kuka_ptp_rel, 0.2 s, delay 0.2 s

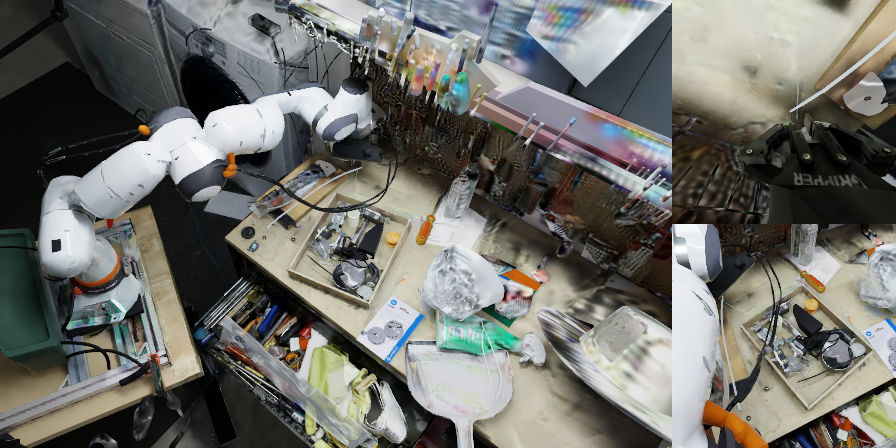R joints -10 55 25 -65 -18 124 -44, 786 107 23, 9 11 -99, -84 55 -2, 21. Camera 305 -857 1227, 22 53 -82, 92 -39 0

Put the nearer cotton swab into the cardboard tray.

PTP_REL {A1 -0.04, A2 -0.08, A3 0.02, A4 -0.17, A5 0.00, A6 0.10, A7 0.04}
GRIP(20.3)
